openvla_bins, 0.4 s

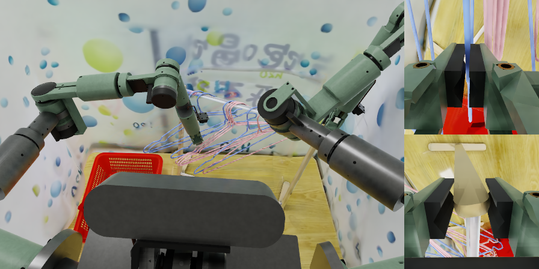R 340 -13 842, -21 70 68, -35 60 -72, 26. L -15 14 984, 20 50 84, 30 79 -54, 4. Camera 1091, 1 -62 -78

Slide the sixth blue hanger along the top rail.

128 128 128 128 128 128 0 104 122 128 117 126 122 0
